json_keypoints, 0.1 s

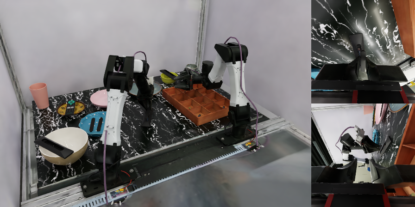R 363 -185 152, 36 93 -1, -2 0 -100, 40. L 347 -13 54, 11 -36 -93, -60 -77 23, 16. Camera -633 421 705, 78 -37 -51, -44 -90 0
{"right": {"points": [320.2, -297.0, 152.7, 363.9, -185.0, 181.6, 362.6, -185.0, 121.9]}, "left": {"points": [333.2, 29.8, 165.2, 336.1, -27.4, 58.2, 357.7, 0.7, 50.0]}}

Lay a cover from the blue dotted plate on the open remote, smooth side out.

{"right": {"points": [320.2, -296.8, 152.6, 364.0, -184.8, 181.6, 362.7, -184.8, 121.7]}, "left": {"points": [328.2, 7.6, 177.1, 351.4, -20.2, 62.2, 362.1, -1.7, 61.9]}}
